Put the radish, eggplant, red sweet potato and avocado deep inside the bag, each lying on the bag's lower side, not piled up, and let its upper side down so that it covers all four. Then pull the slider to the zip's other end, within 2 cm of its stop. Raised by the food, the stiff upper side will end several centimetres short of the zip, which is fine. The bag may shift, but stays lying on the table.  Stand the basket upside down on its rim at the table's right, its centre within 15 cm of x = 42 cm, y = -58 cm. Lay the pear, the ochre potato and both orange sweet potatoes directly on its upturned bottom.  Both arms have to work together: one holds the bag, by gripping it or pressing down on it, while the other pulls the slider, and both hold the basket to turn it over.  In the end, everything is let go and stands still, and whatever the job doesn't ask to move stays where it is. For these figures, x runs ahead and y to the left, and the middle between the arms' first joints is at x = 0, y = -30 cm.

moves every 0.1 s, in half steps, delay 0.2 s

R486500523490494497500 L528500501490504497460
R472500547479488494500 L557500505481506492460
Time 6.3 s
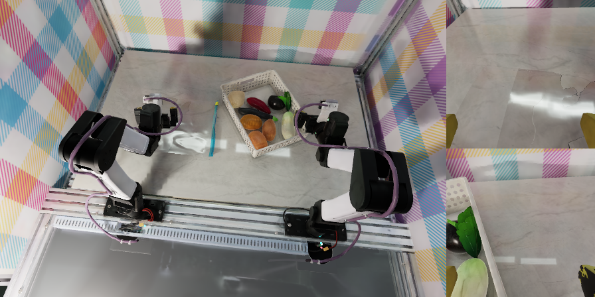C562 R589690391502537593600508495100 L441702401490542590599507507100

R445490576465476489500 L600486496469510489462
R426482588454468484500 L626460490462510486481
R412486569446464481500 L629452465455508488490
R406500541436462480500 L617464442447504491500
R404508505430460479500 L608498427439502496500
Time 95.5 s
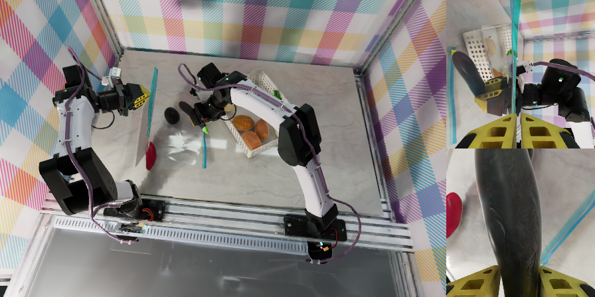C562 R477690375448585503576545547028 L448652378583530547532405503003

R386478467490552541490
R394502484496548539490
R408512507503538534490
R414516526507530529490
R425516539510520525490
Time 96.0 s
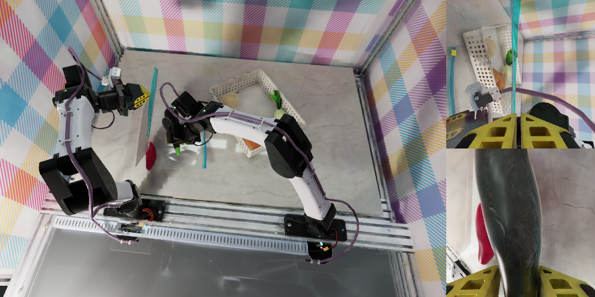C562 R458699361439579507579558519028 L448652378583530547532405503003

R437518538510514517490
R447498535511510515490
R445472531514506517490
R451460529516504521490
R459464528514502519490
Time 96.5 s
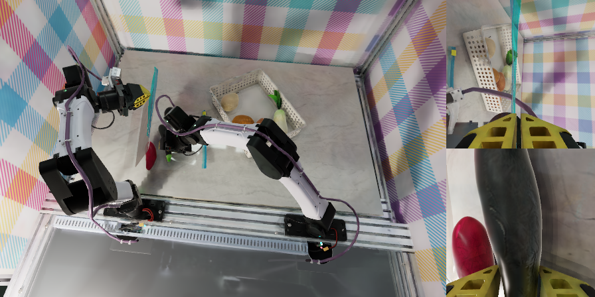C562 R450711362439578510579560512028 L448652378583530547532405503003

R468476525514502517490
R474484525511502513490
R478482522511502513490
R480484520511502511490
R482484520511502511490
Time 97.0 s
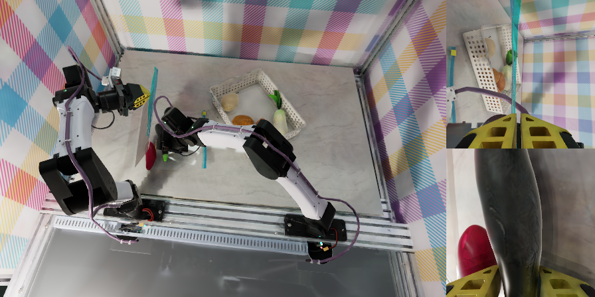C562 R447711363436576512577563513027 L448652378583530547532405503003

R486484517509502509490
R485484515509502509490
R487484515509502507490
R487484515509502507490
R489484515509502507490
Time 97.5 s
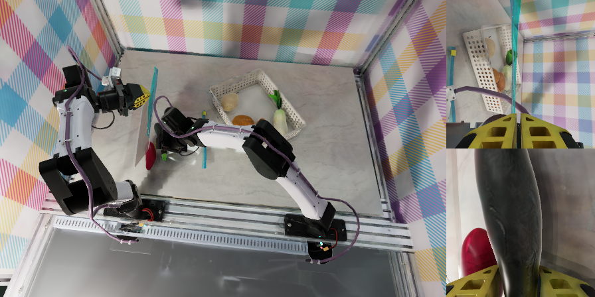C562 R447711364435575513576564513027 L448652378583530547532405503003

R487484515509502507490
R487484515509502507490
R487484515509502507490
R487484515509502507490
R487484515509502507490
R489484513507500507490
R491488509505500506490
R495492507
R496494504
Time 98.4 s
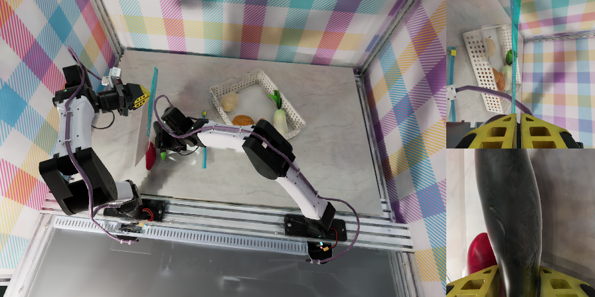C562 R446710365433573515575565514027 L448652378583530547532405503003

R498494504
R498494504
R498494504
R498494504
R498494504
R498494504
R498494504
R498494504
R498494504
R498494504
R498494504502500502517
R498494504502500502517
R498496502502500500515
R500496502
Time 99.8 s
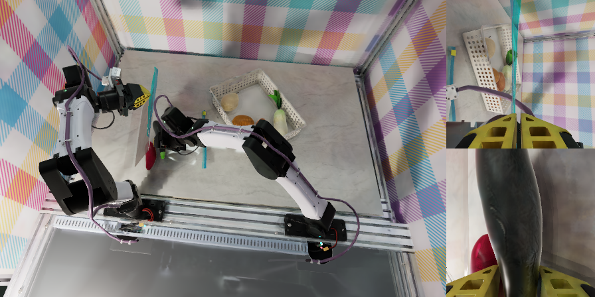C562 R445710365433572515574566515043 L448652378583530547532405503003

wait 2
R508488499
R516478498
R534460495
R551442489
R577422491500500496500
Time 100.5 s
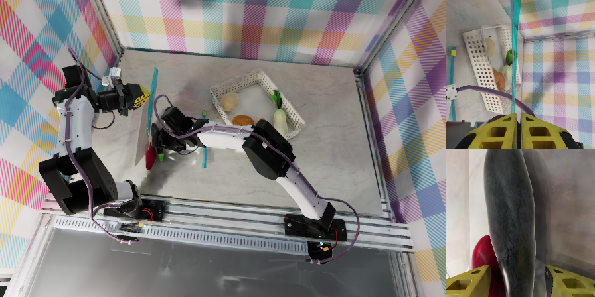C562 R445710365433572516574566515043 L448652378583529547532405503003

R590400499502500496500
R616384519503504488500
R636384531504504480500
R655400527501506472500
R669424518499504464500
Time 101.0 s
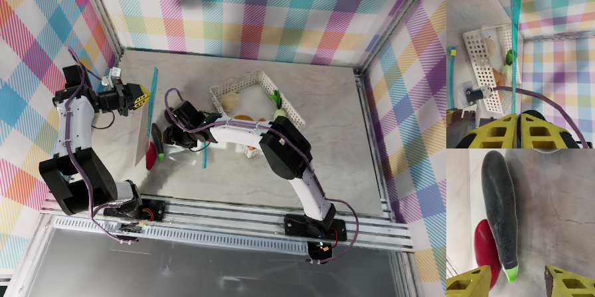C562 R461697367437575518577562512043 L448652378583529547532405503003

R678444511496504458500
R683458506494504456500
R687470506494504454500
R687476506494506456500
R689480500494504456500
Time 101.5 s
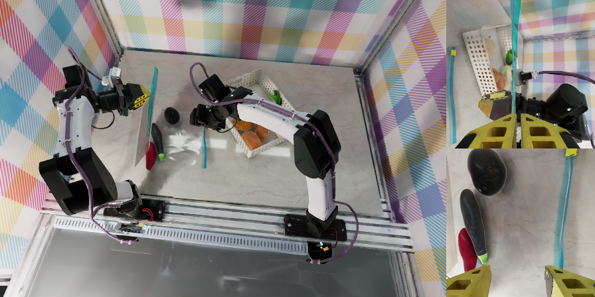C562 R490687376454586522589546506043 L448652378583529547532405503003

R688484494494504456500
R688490490492502455500
R686494490492502455500
R684502490492502457500
R682508488492502457500
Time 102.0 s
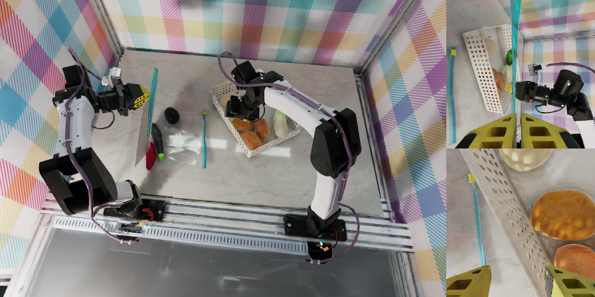C562 R522687383477595523597524498043 L448652378583529547532405503003

R661506484490500461500
R641502482493498465500
R610496475493496473500
R590494471492496477500
R568486471492496483500
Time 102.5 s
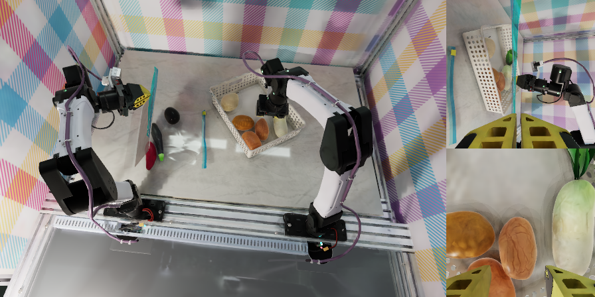C562 R549692387498598521600504492043 L448652378583529547532405503003

R555480471494496484500
R545482468493498489500
R537482466493498491500
R531480465493498493500
R527480465493498493500
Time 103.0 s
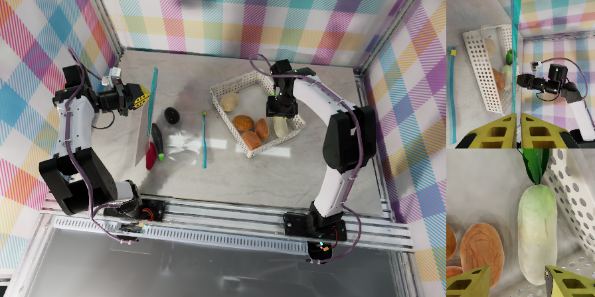C562 R556693388504598521600498493043 L448652378583529547532405503003

R523480466493498495500
R523478466493500495500
R521478466493500495500
R521478466493500495500
R521478466493500495500
R521478466493500495500
R521478466494500497500
R519480468494500497500
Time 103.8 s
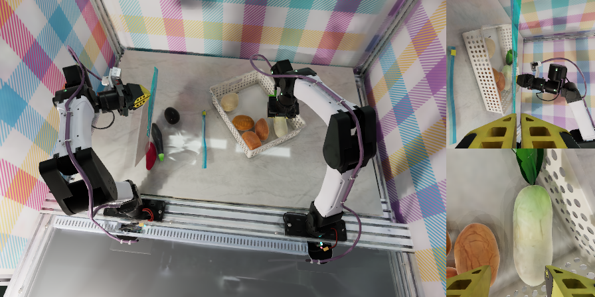C562 R557693388505598520600496494043 L448652378583529547532405503003

R514488477494500497500
R510496481494498497500
R508498483
R507498485
R507498485
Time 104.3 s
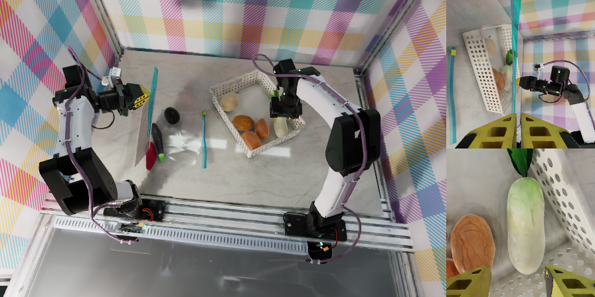C562 R559691386506598520600495494043 L448652378583529547532405503003

R507498485
R507498485
R507498485
R507498485
R507498487
R505498491
R504496496
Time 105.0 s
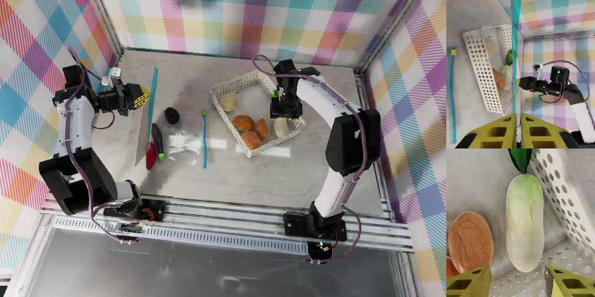C562 R559691385506598518600494494043 L448652378583529547532405503003

R502498498
R502498498
hold
R506512499498502502512
R510528499498502504512
R510540501497500506506
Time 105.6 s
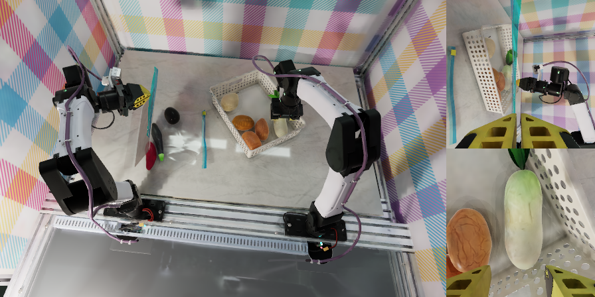C562 R560691384507598517600494495049 L448652378583529547532405503003

R505546510499500508500
R494544523505498510500
R486552525505498510500
R484542524505498510500
R484544524503498510500
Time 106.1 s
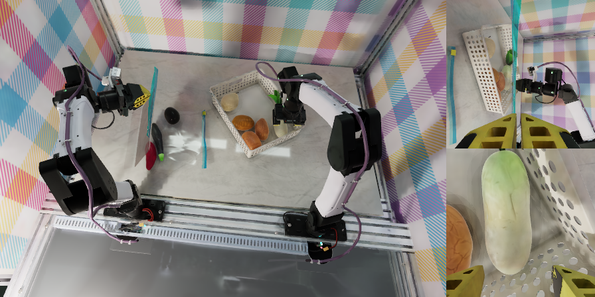C562 R564698382508599514600492494055 L448652378583529547532405503003

R484550524501498510500
R486554519499500508500
R485550515499500508500
R485546513497500508500
R487546511497500508500
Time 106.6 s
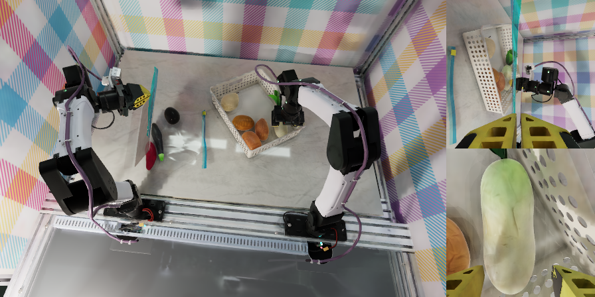C562 R564702384508598517600493494055 L448652378583529547532405503003

R487548509495500509500
R487550509497500508500
R489550507495500507500
R489546507495500507500
R490544505493500507500
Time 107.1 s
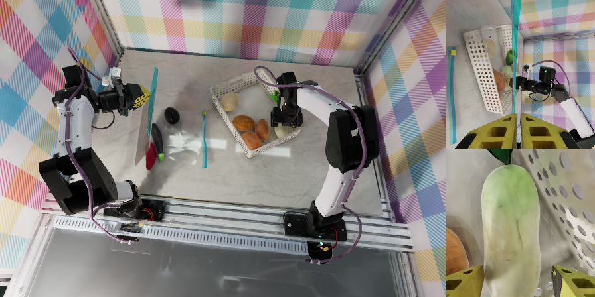C562 R563705385507598518600494494055 L448652378583529547532405503003

R490538503495500507500
R490536501495500507500
R490534501495500507500
R490532501495500507500
R490532501493500507500
